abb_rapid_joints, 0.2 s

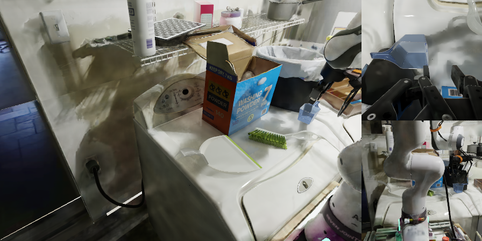R joints -17 -27 -35 -154 -18 145 -40, 298 -332 141, 22 -13 -97, -4 99 -15, 34. Camera 9 529 559, 66 -47 -58, -58 -81 0
MoveAbsJ [-16.7,-27.5,-34.9,-154.2,-18.0,145.1,-39.6], vmax, fine, tool0;
g_MoveTo 33.8;

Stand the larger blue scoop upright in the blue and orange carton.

MoveAbsJ [-15.1,-22.6,-37.4,-154.0,-18.4,149.8,-42.1], vmax, fine, tool0;
g_MoveTo 34.0;
